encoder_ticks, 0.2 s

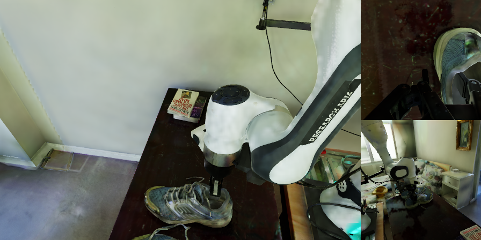R joints -20 4 25 -159 -7 163 9, 377 46 70, 0 0 -100, -5 100 0, 40. Camera 389 380 642, 19 -71 -67, -97 -25 0
1817,2094,2334,234,1974,3904,2148,40

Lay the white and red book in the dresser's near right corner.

1811,1999,2368,231,2096,3824,2063,40
